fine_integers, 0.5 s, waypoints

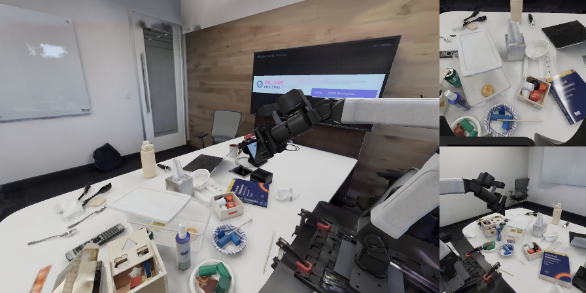R 346 10 406, 78 1 -62, 1 -100 1, 55. Camera 87 534 648, 62 -71 -34, -75 -66 3
34622,1020,40623,28252,262,13686,5516

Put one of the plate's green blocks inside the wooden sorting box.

33372,5674,31977,28252,262,13686,5253
